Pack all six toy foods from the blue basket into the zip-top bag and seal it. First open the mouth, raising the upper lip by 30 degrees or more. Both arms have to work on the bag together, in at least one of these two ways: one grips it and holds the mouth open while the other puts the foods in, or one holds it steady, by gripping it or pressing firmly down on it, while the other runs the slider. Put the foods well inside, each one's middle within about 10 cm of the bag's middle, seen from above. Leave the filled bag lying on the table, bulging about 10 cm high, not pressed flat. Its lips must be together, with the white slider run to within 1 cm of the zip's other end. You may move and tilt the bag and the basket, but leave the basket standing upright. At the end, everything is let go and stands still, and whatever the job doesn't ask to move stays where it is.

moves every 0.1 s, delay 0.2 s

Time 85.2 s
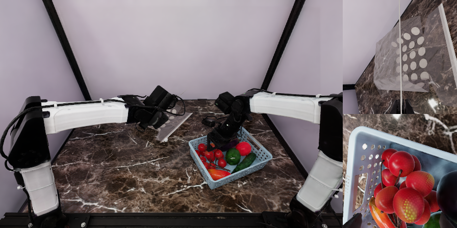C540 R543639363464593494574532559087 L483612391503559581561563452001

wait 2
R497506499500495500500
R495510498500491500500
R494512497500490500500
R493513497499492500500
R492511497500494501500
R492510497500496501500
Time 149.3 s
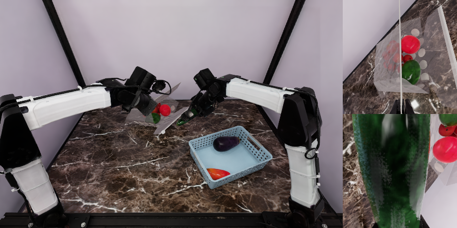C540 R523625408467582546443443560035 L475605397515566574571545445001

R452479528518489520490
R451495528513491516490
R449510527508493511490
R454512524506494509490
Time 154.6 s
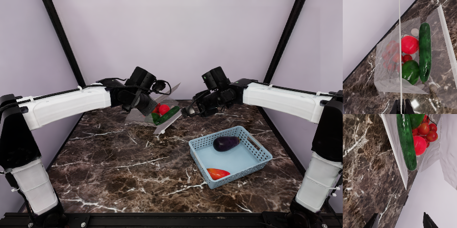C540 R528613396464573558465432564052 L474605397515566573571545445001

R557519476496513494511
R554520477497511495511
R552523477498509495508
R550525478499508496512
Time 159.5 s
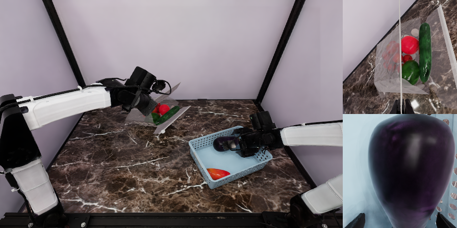C540 R573653380471580553484442580080 L474605397515566574571545445001

R488501503501497504500
R488499503501497504488
R488498503501497504488
R488497504501497504480
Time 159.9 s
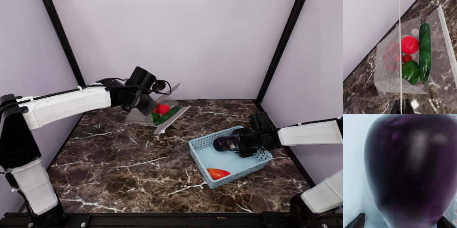C540 R573654380471580553484441579076 L474605397515566574571545445001

R488498504500497504487
R488497504500497504480
R488497504499497503488
R488498503499497503492
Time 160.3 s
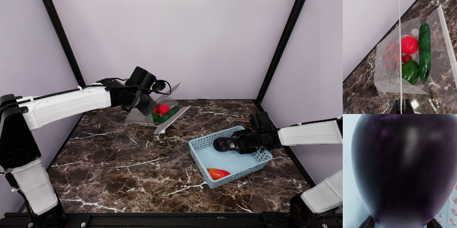C540 R573653381471579554484440578052 L474605397515566574571545445001

R488498503499497503494
R488497503499497503494
R488497503499497503494
R488497503499497503505
R490498502499497503500
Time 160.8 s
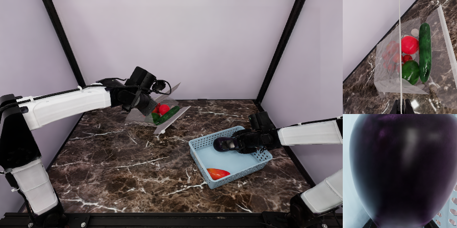C540 R572653382471579554483440578051 L474605397515566574571545445001

R493498501500498503500
R496498500
R497498501
R498498501
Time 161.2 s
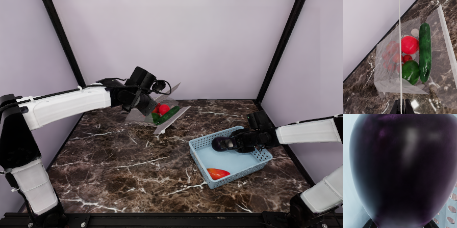C540 R570653382468579552483441579051 L475605397515566574571545445001

R499498502
R500498502
R501498502
R501498502
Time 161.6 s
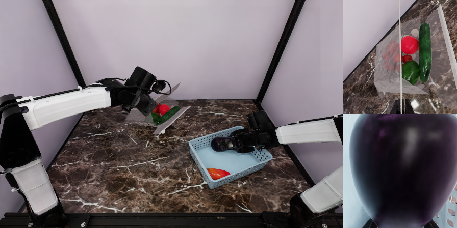C540 R570653382467579552483441579051 L475605397515566574571545445001

R501498502
R501499502
R501499502
R501499502
R501499502
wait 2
R500484499
R499469497
R498446496
R498428496
R495427495
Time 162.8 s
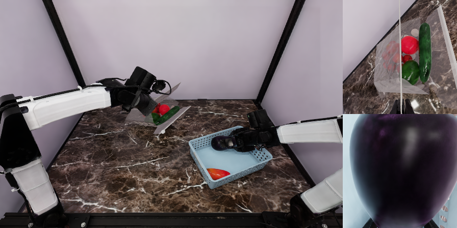C540 R569647382466577554484439578051 L475605397515566574571545445001

R494434492495500498500
R485462493495499495500
R477483495496497493500
R474498499498496492500
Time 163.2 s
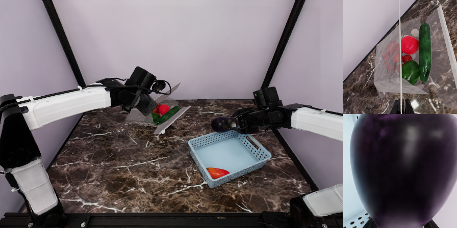C540 R563619386463572559483432572050 L475605397515566574571545445001

R472504507500497492500
R471501515504498492500
R467496520507498493500
R474494518507498495500
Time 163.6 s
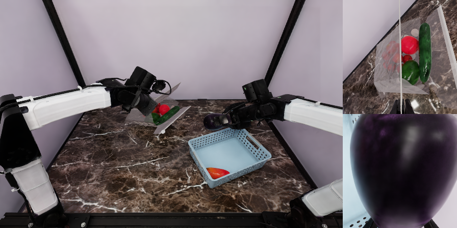C540 R554620387463574556476434571050 L475605397515566574571545445001

R473491521509499496500
R472489523510498496500
R464488525511497495500
R470490521510497496500
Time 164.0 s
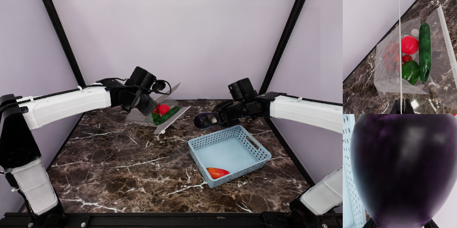C540 R543619392463572559470431566050 L475605397515566574571545445001

R471491521510497495500
R471490522511497495500
R466488525512496494500
R470490521511496495500
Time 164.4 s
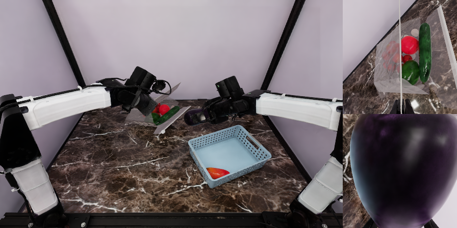C540 R534618397462570561467428561050 L475605397515566574571545445001

R475491518510496495500
R480491516509497495500
R481490516509497495500
R482491514508498495500
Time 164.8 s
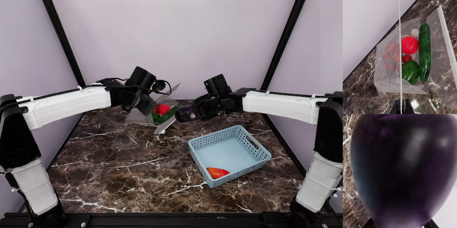C540 R524617401460566564462425555050 L475605397515566574571545445001

R486493511507498495500
R489494510506499496500
R492494509506499496500
R492495508506499496500
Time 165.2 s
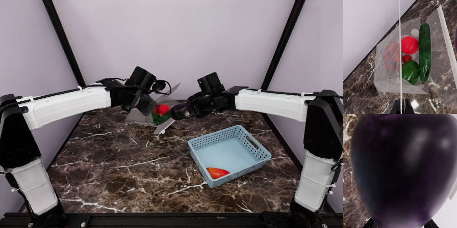C540 R519615405460564565460424550050 L475605397515566574571545445001

R491494508506499496500
R491494508506499496500
R493494507505499497500
R496495506504499497500
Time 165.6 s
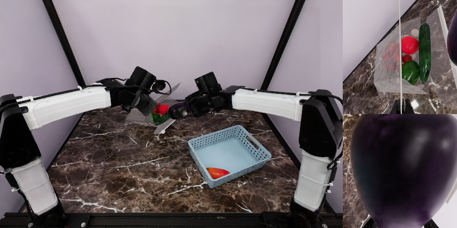C540 R516615406460563566458423548050 L475605397515566574571545445001

R498496505504500497500
R499496504504500497500
R499497504503500497500
R499497504503500497500
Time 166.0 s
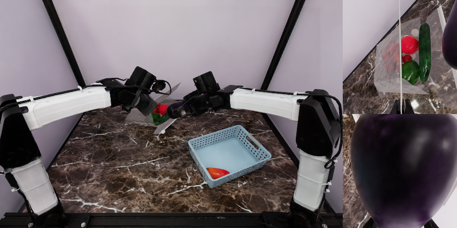C540 R516615406460563566458423547050 L475605397515566574571545445001

R499497503503500498500
R500498501
hold
hold
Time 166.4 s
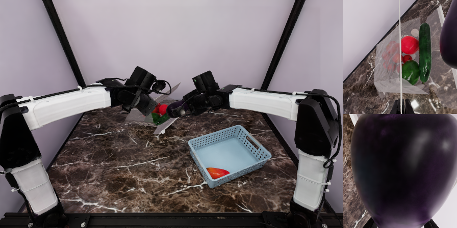C540 R515614407461562568456423545050 L475605397515566574571545445001

hold
hold
hold
R490508506
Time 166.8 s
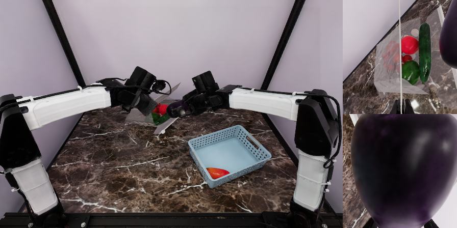C540 R515614407461562568456422545050 L475605397515566574571545445001

R480516513
R471523519
R467526521
R471524518
R474518518
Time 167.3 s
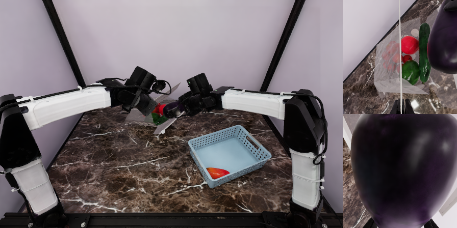C540 R508621412461563567454423545050 L475605397515566574571545445001

R479515516
R481514515501502502500
R488510510500502502516
R494505505500502502516
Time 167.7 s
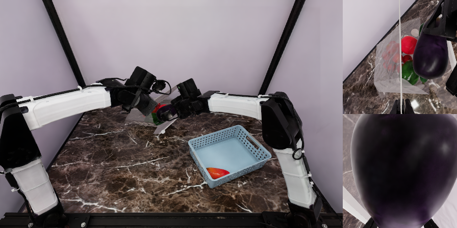C540 R500627417461562568454423544052 L475605397515566573571545445001

R499504502499502502512
hold
R501503500
R501503500498502501500
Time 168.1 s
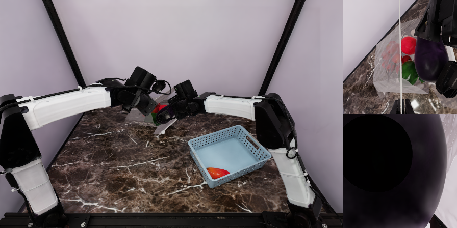C540 R499628418460561569454422543065 L475605397515566573571545445001

R501504499
R501504499
R507495488
R513486477
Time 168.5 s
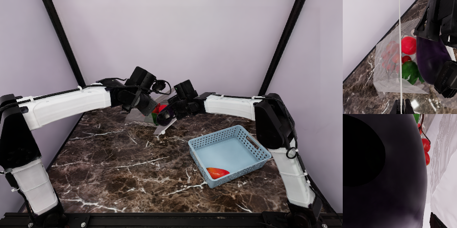C540 R499628418460561569456422544065 L475605397515566573571545445001

R514484471496494500491
R513475469495487502491
R508468473495481505481
R507474473493476505487
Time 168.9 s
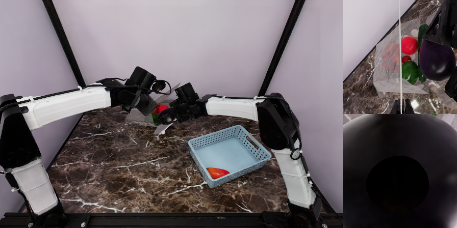C540 R502629413460564566454424547057 L475605397515566573571545445001

R508486473491474503480
R509495474490475501487
R507498472491476500491
R504497475493481500500
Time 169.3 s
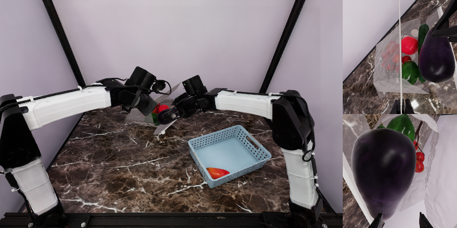C540 R502622409446564554452423542033 L475605397515566573571545445001

R504492476495483501488
R504489478495483502488
R506486478495483503492
R507485479495483503500
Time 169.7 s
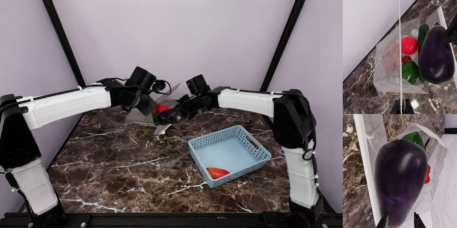C540 R502625405439567542446426540021 L475605397515566573571545445001

R507483483497486503500
R505481485499488503500
R502479488500491503500
R502479490501493503500
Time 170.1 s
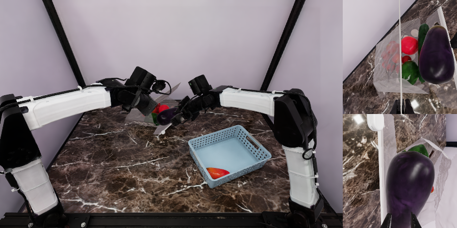C540 R503626402435569533443428539021 L475605397515566573571545445001

R503478492501494502500
R503478493501495502500
R503479494502496502500
R503484497502497502500
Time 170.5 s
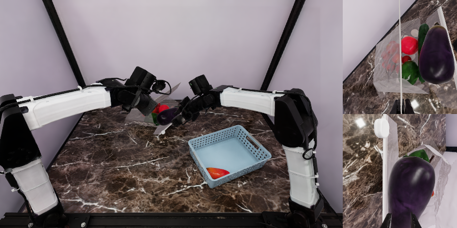C540 R503624400434569530442428537021 L475605397515566573571545445001

R502493498
R500503499
R500509500
R499508501
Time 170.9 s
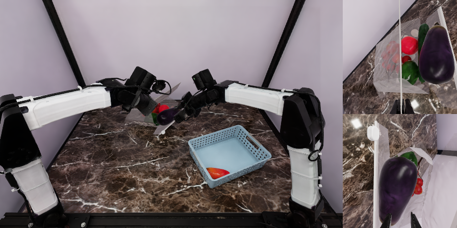C540 R504618399431566530443425534021 L475605397515566573571545445001

R499508501
R499508501
R499508501
R499507501
R500507501
R500507502
R500507502
R500505501
hold
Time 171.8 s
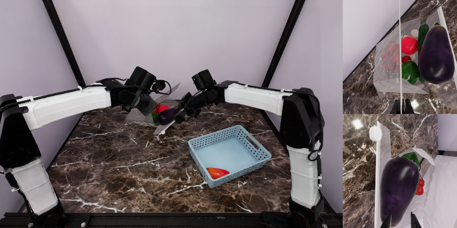C540 R504620399432567529442426534021 L475605397515566573571545445001

hold
R501499501
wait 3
R492510501500502500500
R483521501500503499500
R478528505500504499500
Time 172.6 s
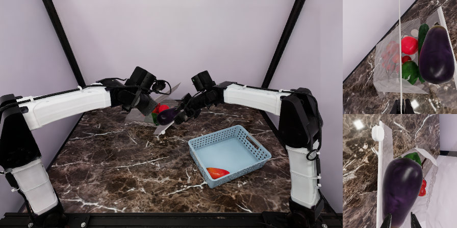C540 R504621400432567530442426534021 L475605397515566573571545445001

R472534504499503498500
R471530507
R472519513
R473511518 L501498501
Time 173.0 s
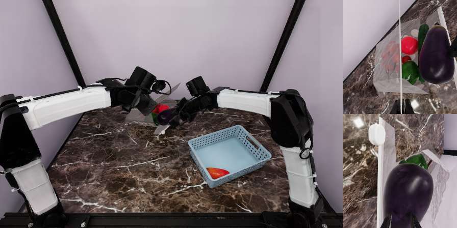C540 R498630400434569529441428535021 L474605397514567573570545445001

R474511519 L503496500
R475514517 L506495499500502497500
R477518516499503499500 L511494497500503496500
R481523513497503497500 L513493497501504495500
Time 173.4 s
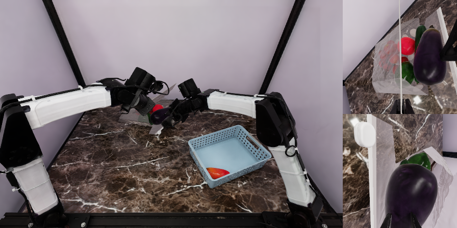C540 R489630406431565531443424533021 L470607399508567574571548449001

R486530511496503495500 L514492497501504494500
R491537507494504493500 L513491497501504494500
R497539501493503492500 L513491497501504494500
R498543499492503492500 L513491498501504494500
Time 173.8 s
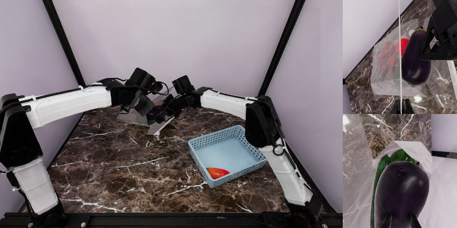C540 R482627412428560534447420529021 L470607399508568573571548448001

R498545497492503492500 L512492498501504494500
R496545498492503492500 L512492498501503494500
R495546499493503492500 L512492498501503494500
R493547499493502492500 L512492498501503494500
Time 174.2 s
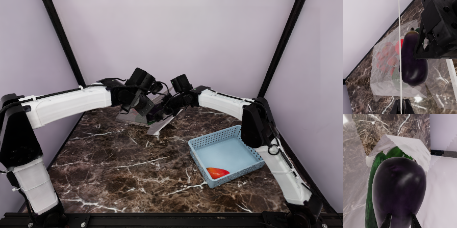C540 R481627413428561534447421530021 L470607399508568573570548448001

R493547499493502492500 L512492498501503494500
R494547497493502492500 L512492498501503494500
R497546495493502492500 L512492498501503494500
R498546493494502493500 L513492497501504494500
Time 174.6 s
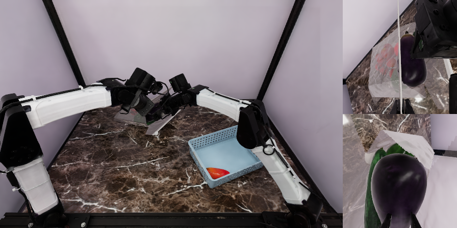C540 R479627415428561533447421531021 L470607399507567574570549448002

R498546493494502493500 L513492497501504494500
R498546493494502493500 L513492497501504494500
R498546493494502493500 L513492497501504494500
R498546493494502493500 L513493497501504494500
R498546493494502493500 L513493497501504494500
R503533493494502493500 L513492497501504494500
R507520492494502493500 L513493497501504494500
R514509490494503493500 L513493497501504494500
R519498488494503493500 L513493497501504494500
R530492484496506494500 L512493497501503494500
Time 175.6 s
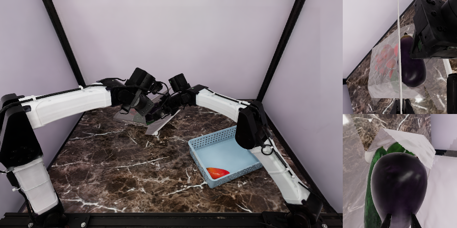C540 R480627415429562533446422531021 L470607399508567574570549448002

R537486482498508496500 L509493498501503495500
R543479481501510497500 L503494500500501496500
R544471485503511499500 L493496503
R546465490505512499500 L483499506501494503500
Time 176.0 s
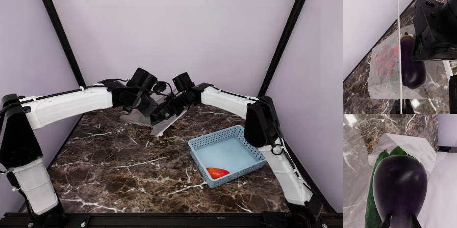C540 R490625409434567535443426536021 L478605397519566572569543442002

R550461492505513500500 L477504507500492507500
R537466497505510500500 L474508507500491510500
R524472501504508502500 L475510507500491511500
R510481503503505502500 L476511505500492511500
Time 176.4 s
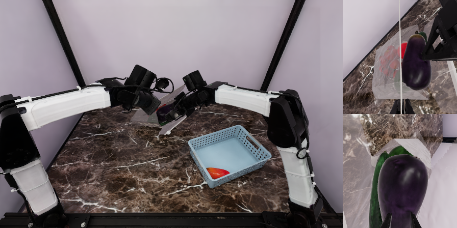C540 R502619405440568542445427539021 L481602396526564572571538440001

R505494500501503501500 L477511505500492511500
R503496498 L479512505499493510500
R503496498 L481512504499494509500
R502493498 L485510504500495507500
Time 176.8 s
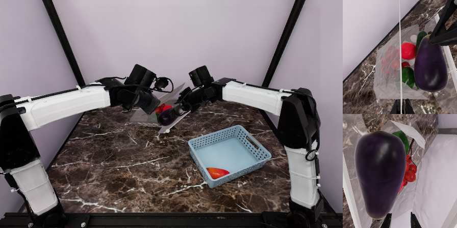C540 R505616406441566545446425539021 L479602396523565573571540442001

R501490499 L491508502500497505500
R500490499 L498507501500499503500
R500492499 L502506500
R499497499 L504506499
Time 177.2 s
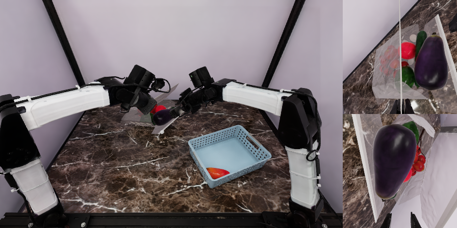C540 R505615406441566546447425540021 L474603398515566574572544446001

L505505499
R499504499 L504505499
R499504499 L504505499
R499504499 L504505499
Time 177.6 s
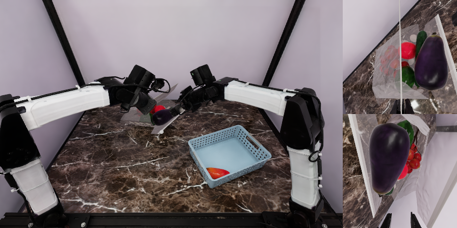C540 R505613406440565547448424539021 L474603398514566574572545447001

R499504500 L504504499
R499503500 L503503500
R499503500 L502503500
R499503500 L502502500
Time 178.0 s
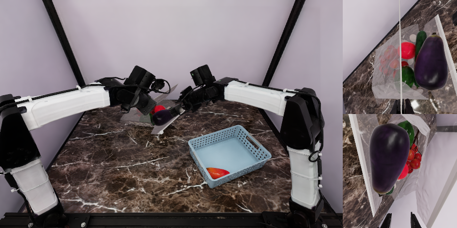C540 R505613406440565547448424539021 L474604398514566574572545446001

R499503500 L502501499
R499502500
R499503500
R499502500
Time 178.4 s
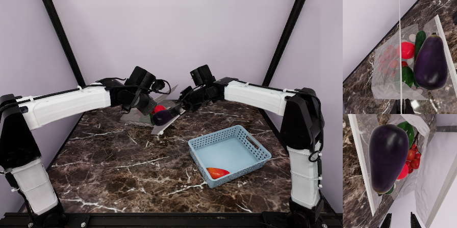C540 R505613406440565547448424539022 L474605398514566574571545446001

R499502500
R499503500
R494508498498499500509
R489514495497497501509
R485520493495496502516
R482524493494496503511
R480526492493495504517
R480526492493495504511
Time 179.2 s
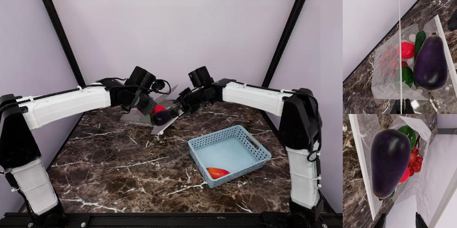C540 R503616405439566545447425540038 L474605398514566574571545446001

R481525494494495504509
R482523496495496503500
R483521499496497503500
R483519501497498503500
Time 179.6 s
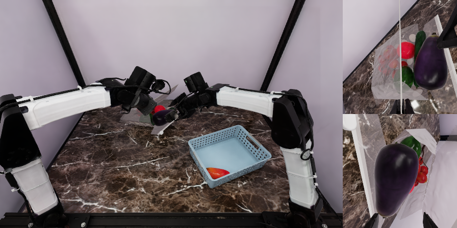C540 R497624404437567539447426541051 L474605398514566574571545446001

R482516504498498503500
R482513506499499503500
R483511506500499504500
R485510506501499504500
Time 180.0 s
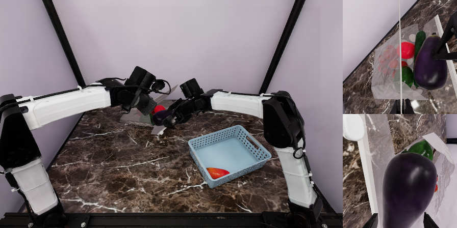C540 R495631404437569537446428543051 L474605398514566574571545446001

R488515504500499503500
R489522504 L499498500
R489528503 L499498500
R490533502 L500497500
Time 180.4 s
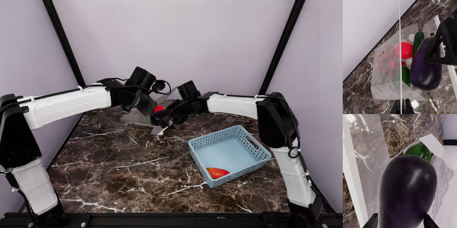C540 R491631406434564539449424540051 L474606398514567573571545445001

R489538503496500498500 L501496500
R490541503495501497500 L501494501
R490544504494501496500 L503493501501500497500
R491547503493501494500 L505492501502500496500
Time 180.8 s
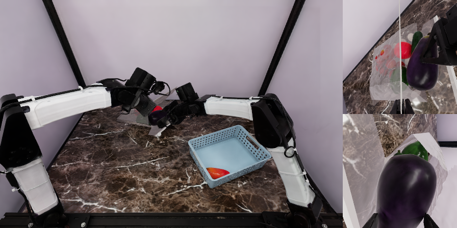C540 R486632408431560541452420536051 L472607398511568573570547446001

R496546500492501493500 L508491500502501495500
R498547500492502493500 L511490499502502495500
R500547498491502492500 L514489499502503493500
R498548499491502492500 L514489499502503493500
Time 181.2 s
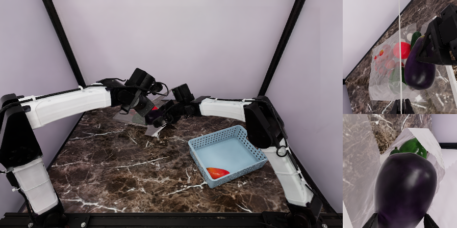C540 R482633410429558541454418535051 L469607398507568573570549448001

R500548498491502491500 L515489499502504493500
R501548497491502491500 L517489498502504492500
R503549497491502491500 L519488498502505492500
R501550498491502491500 L520488498502505491500
